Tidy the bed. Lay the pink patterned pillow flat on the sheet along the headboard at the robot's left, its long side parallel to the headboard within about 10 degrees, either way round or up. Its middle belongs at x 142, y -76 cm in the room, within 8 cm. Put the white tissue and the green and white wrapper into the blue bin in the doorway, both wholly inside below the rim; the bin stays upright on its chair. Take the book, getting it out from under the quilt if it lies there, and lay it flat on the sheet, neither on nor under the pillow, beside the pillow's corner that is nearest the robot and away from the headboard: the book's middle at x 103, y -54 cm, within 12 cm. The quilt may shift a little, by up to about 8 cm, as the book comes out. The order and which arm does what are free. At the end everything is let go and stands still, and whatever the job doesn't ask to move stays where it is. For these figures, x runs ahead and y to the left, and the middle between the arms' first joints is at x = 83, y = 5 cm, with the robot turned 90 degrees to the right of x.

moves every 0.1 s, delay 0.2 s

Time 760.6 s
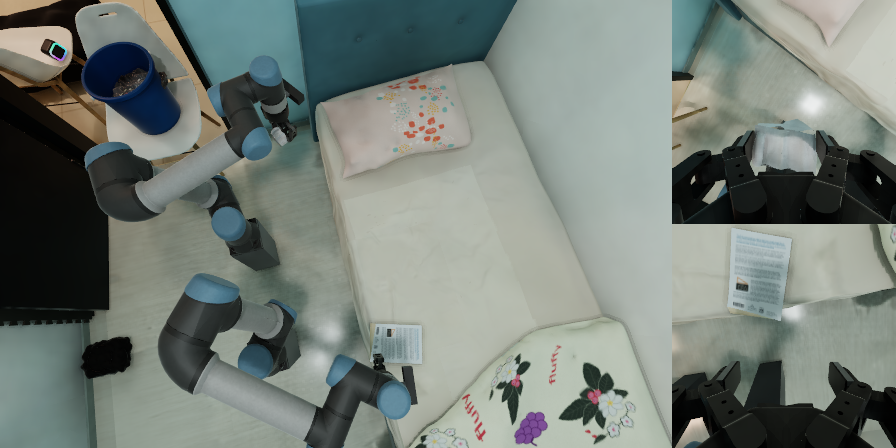C574 R532773205499600500510500400085 L454742399499600500575500434058

L474485572504456496490
L463483587505446495490
L448481601505438494490
L430480611506431493490
L440485588505445495490
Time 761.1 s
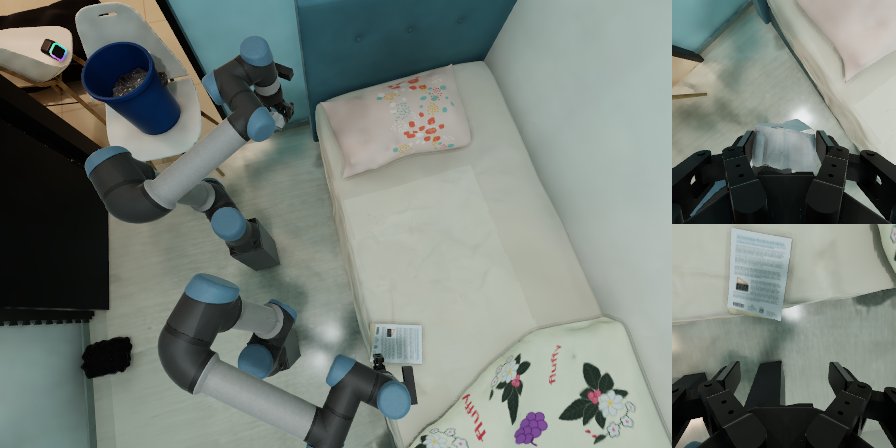C574 R532773205499600500510500400085 L449739416502600503594499466058

L424485592505441495490
L405486595506437494490
L420489575505449495490
L398489581506442495490
L375489581507436494490
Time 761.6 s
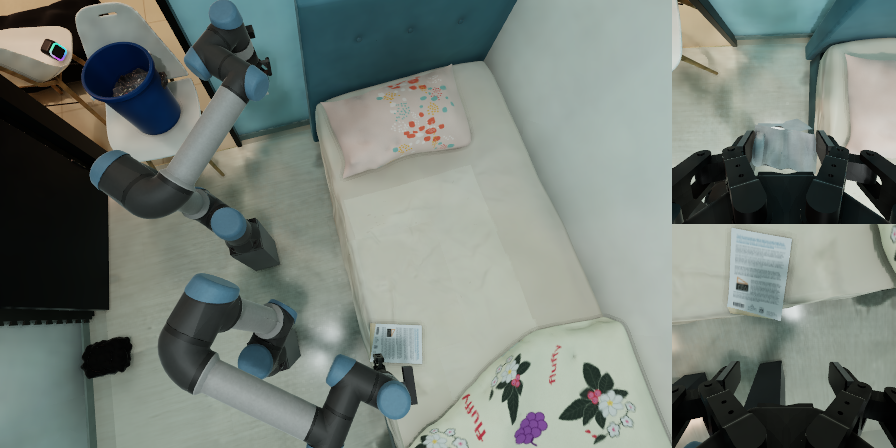C574 R532773205499600500510500400085 L429734445504599511596493528059

L396491563506448495490
L371492563507441495490
L402494543505457496490
L377495543507450496490
L353495538508443495490
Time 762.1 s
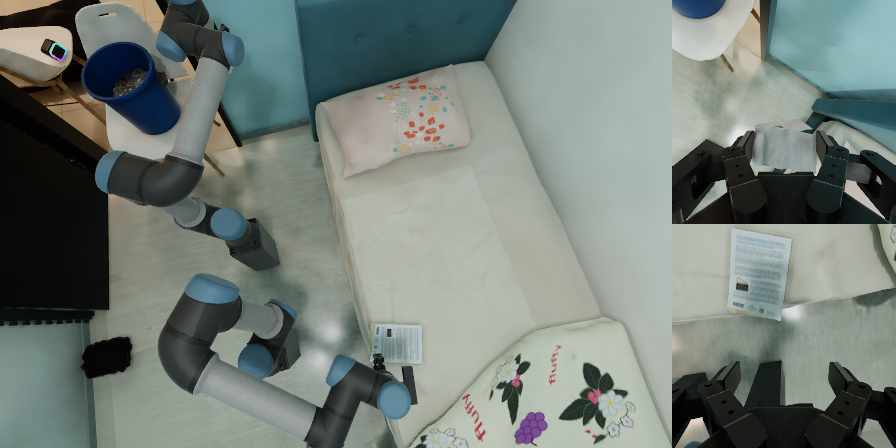C574 R532773205499600500510500400085 L397731467501598518564485576059

L377497529507453496490
L357497522508447495490
L393498512506461497490
L375499505507456496490
L362500497507453496490
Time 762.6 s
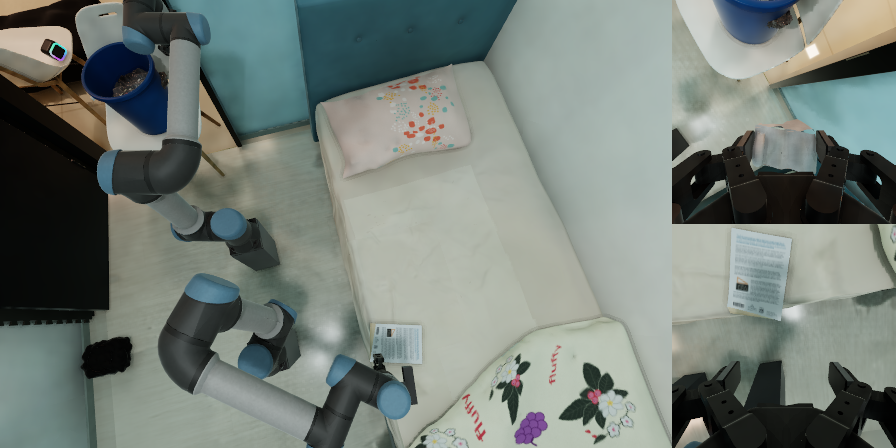C574 R532773205499600500510500400085 L359730477494597524518477596059

L387500495506462497490
L379501487507460497490
L381502481507461498490
L383502476507462498490
L395502475506466498490
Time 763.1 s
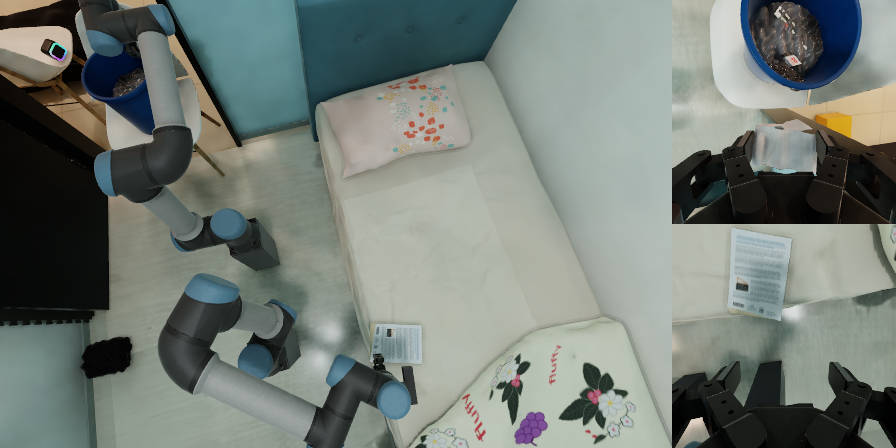C574 R532773205499600500510500400085 L323730477487596526475471593058

L419502478505473499490
L446501484503482499490
L469501490502489500490
L483501495501494500490
L492500498
